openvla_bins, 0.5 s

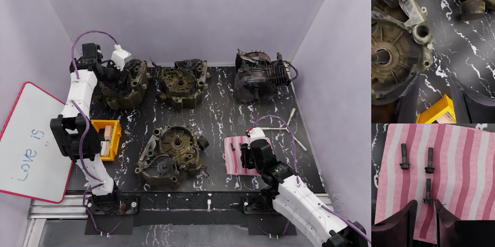R 258 142 970, -14 -24 96, 98 -15 11, 24. L -268 -163 969, 43 -7 90, 77 54 -32, 40. Camera 949, 0 -51 -86

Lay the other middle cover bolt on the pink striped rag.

127 79 120 147 127 142 72 128 128 128 128 128 128 121
